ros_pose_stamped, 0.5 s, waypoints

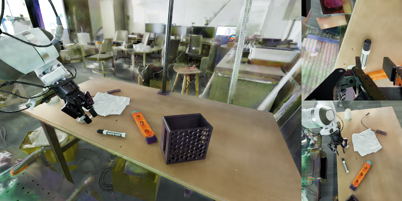R 379 66 73, 18 -55 -81, 95 32 -1, 41. Camera 65 -371 401, 78 43 -45, 50 -87 2
pose: {position: {x: 0.3788, y: 0.0662, z: 0.0733}, orientation: {x: 0.556, y: 0.773, z: -0.182, w: 0.244}}
gripper: {position: 0.0410}

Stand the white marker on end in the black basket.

pose: {position: {x: 0.3900, y: 0.0370, z: 0.0147}, orientation: {x: 0.564, y: 0.769, z: -0.182, w: 0.240}}
gripper: {position: 0.0398}
